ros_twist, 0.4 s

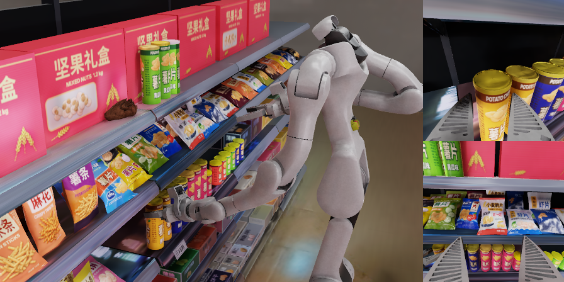R 363 -261 164, 94 -1 -34, 0 -100 3, 119. L 615 76 -173, 84 -39 -38, -42 -91 0, 81. Camera -270 1664 785, 35 -87 -34, -93 -38 0

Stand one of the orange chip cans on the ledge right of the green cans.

right_twist: {linear: {x: 0.000, y: 0.000, z: 0.000}, angular: {x: 0.00, y: 0.00, z: 0.00}}
right_gripper: {position: 0.119}
left_twist: {linear: {x: 0.000, y: 0.000, z: 0.000}, angular: {x: 0.00, y: 0.00, z: 0.00}}
left_gripper: {position: 0.066}
